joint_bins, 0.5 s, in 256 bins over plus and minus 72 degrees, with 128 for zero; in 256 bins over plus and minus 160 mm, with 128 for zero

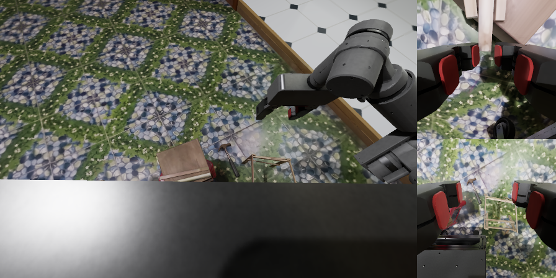R joints 150 -83 34 97 42 -113 -116, 560 -264 301, 28 0 -96, 0 -100 0, 106. L joints -55 -100 62 -94 -8 56 -13, 112 576 -110, 4 4 -100, 68 -74 -1, 39. Torso joints 408. Base. Camera 137 -2 957, 43 0 -90, 1 -100 1

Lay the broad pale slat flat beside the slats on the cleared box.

128 128 128 128 128 128 128 255 129 130 131 129 128 126 125 18 128 128 128 128
